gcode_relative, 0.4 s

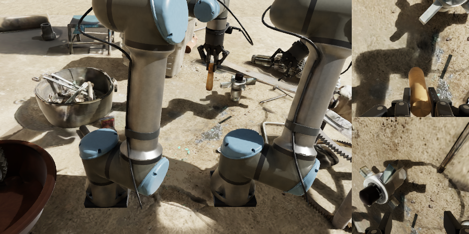R 513 -475 172, 3 57 -82, -54 -68 -50, 68. L 456 -174 233, -1 0 -100, -50 -86 1, 25. Camera -561 1 764, 79 -2 -62, -1 -100 1

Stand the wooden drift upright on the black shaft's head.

T1 G91 G1 X0.0 Y-1.3 Z0.5 A0.0 B-0.1 C-0.4 S67.4
T2 G91 G1 X59.4 Y-84.7 Z35.3 A0.0 B0.0 C0.0 S4.5
